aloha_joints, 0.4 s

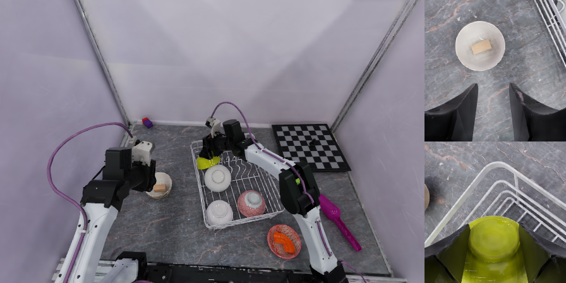R joints 34 137 114 -10 -27 1, 481 112 118, 36 80 -48, 80 -53 -28, 58. L joints 0 54 60 -49 8 8, 258 286 234, 71 -15 -68, -20 -98 0, 36. Camera -120 47 885, 65 3 -76, 5 -100 0
[0.004, 0.951, 1.048, -0.859, 0.146, 0.142, 0.43, 0.587, 2.389, 1.983, -0.170, -0.471, 0.025, 0.69]

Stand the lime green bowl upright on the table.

[0.004, 0.951, 1.048, -0.859, 0.146, 0.142, 0.42, 0.593, 2.157, 1.855, 0.044, -0.253, 0.322, 0.50]
